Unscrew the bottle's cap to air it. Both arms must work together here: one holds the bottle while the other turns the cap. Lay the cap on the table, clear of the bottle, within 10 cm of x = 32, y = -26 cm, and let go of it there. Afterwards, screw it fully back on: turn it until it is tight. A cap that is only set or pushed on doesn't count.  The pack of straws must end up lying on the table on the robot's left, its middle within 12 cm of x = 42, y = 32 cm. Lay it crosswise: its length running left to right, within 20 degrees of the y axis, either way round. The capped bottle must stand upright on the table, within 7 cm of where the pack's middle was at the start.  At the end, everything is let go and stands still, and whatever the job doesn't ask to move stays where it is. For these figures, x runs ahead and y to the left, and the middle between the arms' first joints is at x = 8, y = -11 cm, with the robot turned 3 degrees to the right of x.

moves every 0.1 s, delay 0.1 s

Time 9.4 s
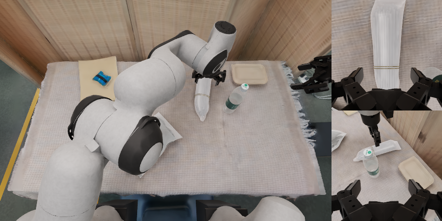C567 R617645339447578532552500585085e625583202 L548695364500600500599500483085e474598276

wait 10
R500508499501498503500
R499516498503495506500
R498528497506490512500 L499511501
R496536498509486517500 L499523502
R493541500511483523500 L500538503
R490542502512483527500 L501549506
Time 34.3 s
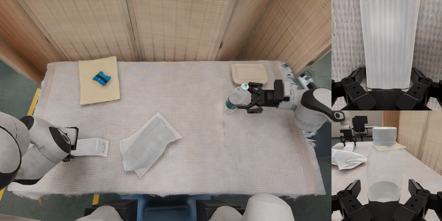C567 R580689343405525519520500598085e643633217 L389720292500600500507500400084e425560247

L501487499
L501477499
L502464499
L504456500
L508454500
L511461498
L512468494
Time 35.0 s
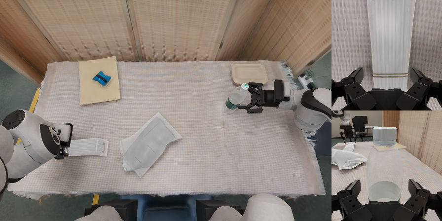C567 R580689343405525519520500598085e643633217 L387711293499600499506499400084e426557239

L512474492
L511479492
L510481493
L508483493
L507484493
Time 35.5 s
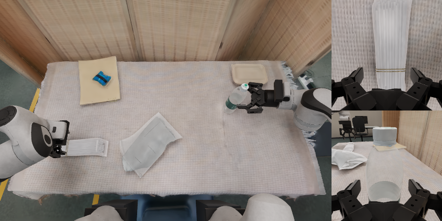C567 R580689343405525519520500598085e643633217 L388703293500600500505500400084e426554229

L506484492
L506484492
L505487492
L504489492
L504492491
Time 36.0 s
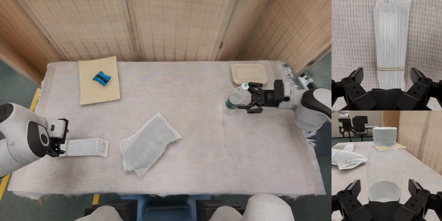C567 R580689343405525519520500598085e643633217 L389699294500600500505500400084e427553224

L504494491
L504495491
L504495491
L504495492
L504495495
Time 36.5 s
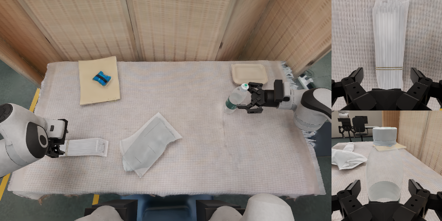C567 R580689343405525519520500598085e643633217 L389699292500600499506499400084e427553222

L504497498
L503499501
L501501502
L500502502
L500502502
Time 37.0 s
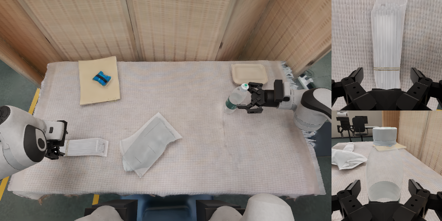C567 R580689343405525519520500598085e643633217 L390697291500600500507500400084e427553219

L499502502
L498502501
L498502501
L497502501
L498502501
L498502501
L498502501
L498502501
L498502501
L498502501
L498502501
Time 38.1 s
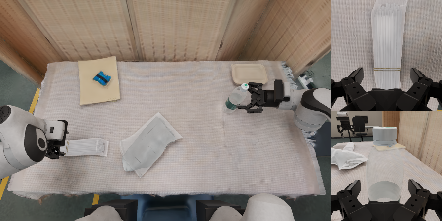C567 R580689343405525519520500598085e643633217 L390698291500600500507500400084e427553219

hold
hold
hold
hold
hold
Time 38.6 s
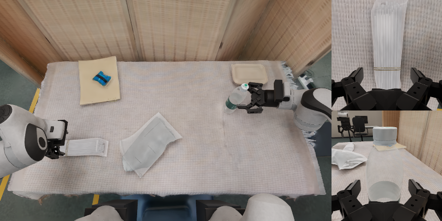C567 R580689343405525519520500598085e643633217 L389698291500600499507499400084e427553220

hold
R500500500499500499460 L512490505501505500500
R500500500499500499460 L523482510501509500500
R500500500499500499460 L523481509501508500500
R497491501499500500460 L532475512501509500500
R495483501499500500460 L536471512502510499500
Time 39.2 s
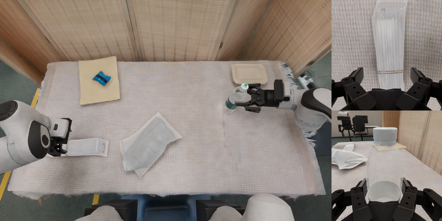C567 R580689343405525519520500598056e643633217 L394696295499600499499498400084e428552219

R493476502499500500460 L542468513502511499500
R494479501499500499460 L535471509502509499500
R483486505499498499490 L536472509502510499500
R471493509499496499490 L537474509502512499500
R459497513499495499490 L541474511501514499500
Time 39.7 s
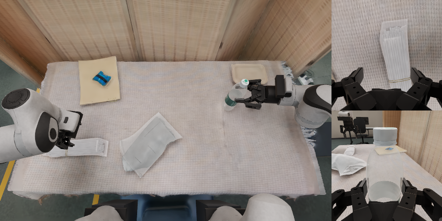C567 R577682343405524518518499598056e643632218 L405689300499600499487499401084e430552214

R465500514499496498490 L533478508501511499500
R462502518499497498490 L534479509501512499500
R461502520499497498490 L535480509501514499500
R457502521499496499490 L540479511501516499500
R466502519499497499490 L533481508501514498500
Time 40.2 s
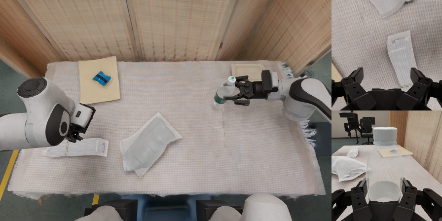C567 R562681347404525510510499599056e642632226 L419684305498600499470498405084e431552212

R465502520499497499490e492493535 L536481509501514498500
R465503522499498499490e490493536 L538482509501515497500
R462502524499497499490 L544481511501517497500
R470502523 L537484508501514496500
R474505522 L539484509500514496500
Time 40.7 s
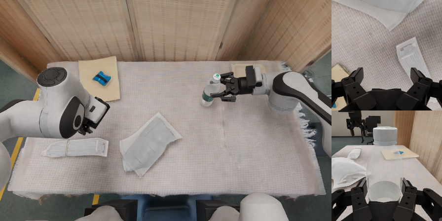C567 R548681350404526504504499600056e640632236 L432679311497600500453498412084e432552212

R479508521498499500490 L540485511500515497500
R480510520 L544485513499517497500
R484510518 L537489511499514497500
R489513516 L539491513499514497500
R494514514e493498518 L539492515499515497500
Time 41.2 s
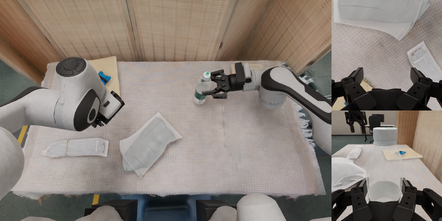C567 R541683353404527501501499600056e638632242 L445674315497600501439499421084e433552214

R498516513e494499515 L543492517498517498500
R499513512 L537494514498514498500
R499511513 L539493515498514498500
R498509513 L540493516498515497500
R498510513501501502490 L544491517498517497500
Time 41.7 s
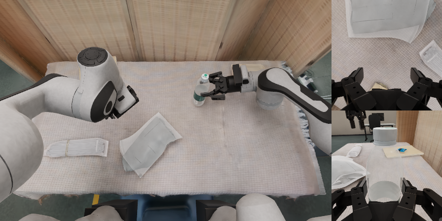C567 R541687352404528501501502600056e637633244 L459672321497600502426499433084e436552219

R498509513502501502490 L537493514498514497500
R497507513502501502490 L539492515498514498500
R497505513502501503490 L540492516498515498500
R498504512502501502490 L545491517497517498500
R498504512502501502490 L538492514497514497500
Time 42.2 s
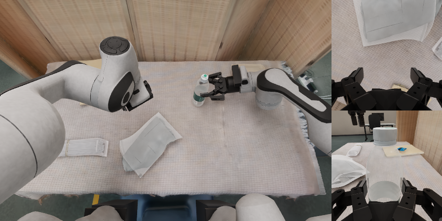C567 R541688353404528501501502600056e637633245 L472669327497600502415499448084e440553225

R498504512502501502490 L539492515497514497500
R498503511 L540492516498515497500
R499502508 L544490518498517497500
R500501504 L538491514498514497500
L540491515497514497500
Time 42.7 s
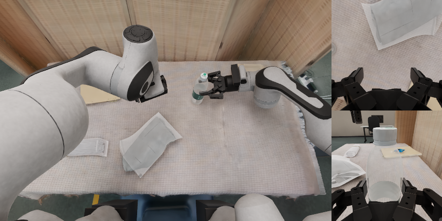C567 R540689356403525502502500600056e636634247 L486666333497600502407498464084e445554231

R502499499 L541491516497515497500
R502499498 L545489518497517497500
R501499497 L538491515498514497500
R501499497 L540491515498514497500
R501499497 L541490516497515497500
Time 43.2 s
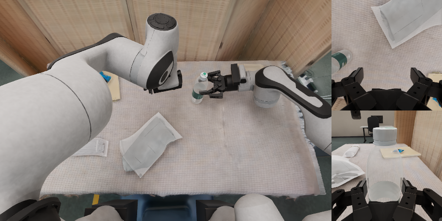C567 R540689356403525502502500600056e635634247 L499663338497600502402498480084e450557238

R501499497 L545488517497517498500
R501499497 L538489515497514497500
R501499497 L540489516498515497500
R501499497 L541490517498516497500
R500500497 L545488519498518498500
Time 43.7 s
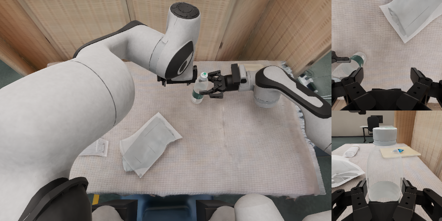C567 R540689357403526502503500600056e635633247 L513661344498600502400498498084e456561245

R499500497 L537489516498515498500
R499500497 L539488517498515498500
R499500498 L540488519498516499500
L541487520498517499500
L535488518499514499500
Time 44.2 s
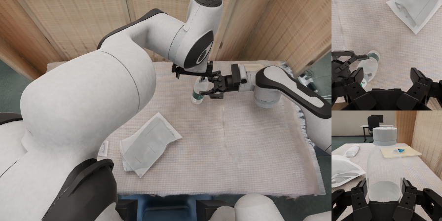C567 R540689356403526502502500600056e636633247 L526658348499600501401499513084e461566251

L531489517499513499500
L525490516499512499500
L521490514500511499500
L518490513500510499500
L515490510500509499500
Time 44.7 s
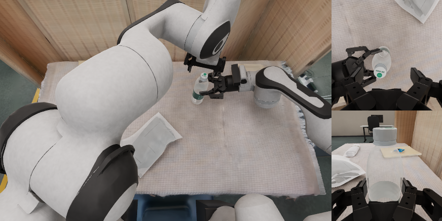C567 R540689356403526502502500600056e636633247 L537656353499600500404499527084e467572258

L512490508500507500500
L510490507500507500500
L510490507500506499500
L510491506499507499500
L510491507499507499500
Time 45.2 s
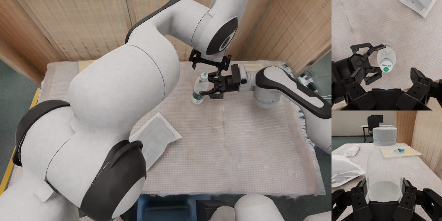C567 R540689356403526502502500600056e636633247 L541655355499600500405499532084e469575260

L508492506500506499500
L506492505500505499500
L503492504500504499500
L501492502500503499500
L500492502500503499500
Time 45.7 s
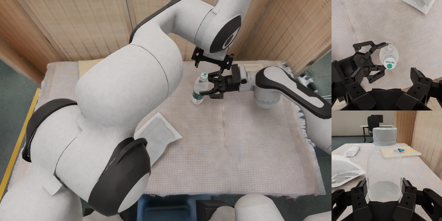C567 R540689356403526502502500600056e636633247 L543655356499600500406499534084e470577261

L500492502500503499500
L500492501
L500494501
L499497501
L498500501
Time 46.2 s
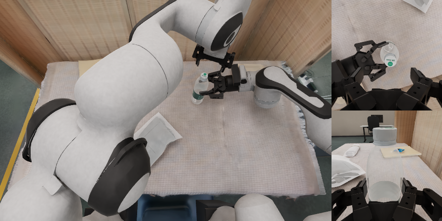C567 R540689356403526502502500600056e636633247 L543653356500600500407499536084e470577261

L498501500
hold
hold
L501501498
L500501499
L500501499
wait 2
L497511500500500500487
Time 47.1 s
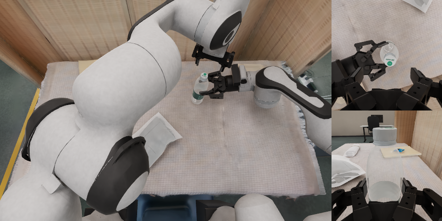C567 R540689356403526502502500600056e636633247 L543653357500600500407500537084e470577262

L495519500500500500487
L494523500500500500487
L495524502501500500489
L496520503501500500490
L498516503501500499491
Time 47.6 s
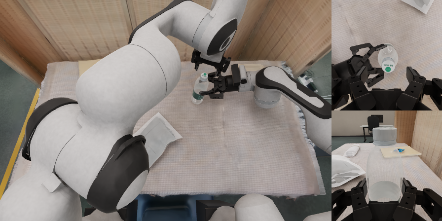C567 R540689356403526502502500600056e636633247 L541660356499600499407499536062e469578262

L499510503
L500508503502500499491
L500508503502500499491
L500509503502500499491
L500510503
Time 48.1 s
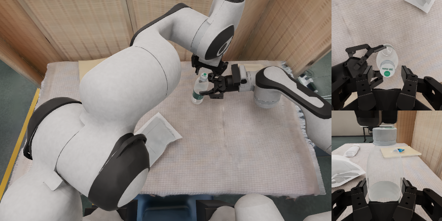C567 R540689356403526502502500600056e636633247 L541664356499600499407499536052e470578263

L500508503
L500505504
L500503504
L500501504
L500500504
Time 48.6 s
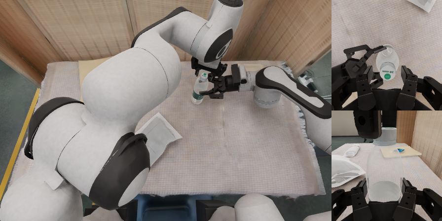C567 R540689356403526502502500600056e636633247 L541666355499600499407499537052e470578263

L500500504
L499500503
L499501502
hold
hold
